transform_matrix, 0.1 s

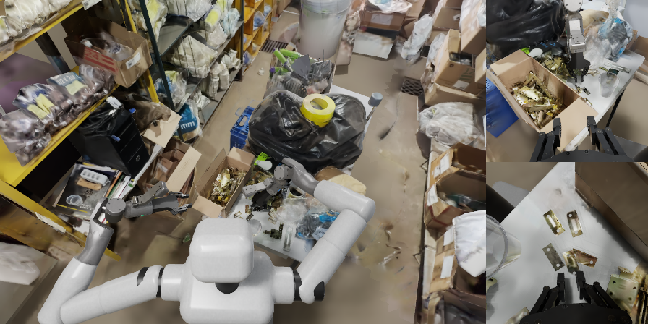R 374 -90 36, -24 46 -85, 91 42 -3, 16. L 303 176 245, 36 -84 -40, -92 -39 0, 35. Camera -138 -31 1199, 55 0 -84, 2 -100 2
right matrix: -0.346 0.907 -0.240 0.374 0.779 0.420 0.465 -0.090 0.522 -0.026 -0.852 0.036; gripper: 0.016
left matrix: 0.159 -0.920 0.358 0.303 -0.370 -0.392 -0.842 0.176 0.915 0.002 -0.403 0.245; gripper: 0.035

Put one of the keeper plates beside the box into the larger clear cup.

right matrix: -0.348 0.906 -0.240 0.380 0.776 0.422 0.470 -0.090 0.527 -0.023 -0.850 0.035
left matrix: 0.159 -0.920 0.357 0.303 -0.371 -0.391 -0.842 0.175 0.915 0.001 -0.403 0.245; gripper: 0.036
